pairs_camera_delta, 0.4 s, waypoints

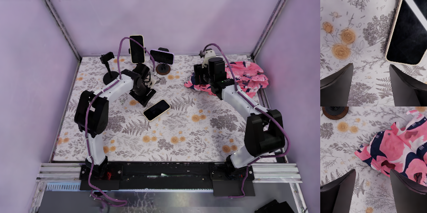R 206 -156 976, -20 -46 86, 97 -24 10, 56. L -99 -29 1041, 22 28 93, 72 60 -35, 57. Camera 955, -3 -50 -87

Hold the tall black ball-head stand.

R: position x=+0 y=+0 z=+0 rotation rx=+0.1 ry=+0.0 rz=+0.0 grip=+1 | L: position x=-60 y=-63 z=+9 rotation rx=+21.5 ry=+8.8 rz=-10.1 grip=-1
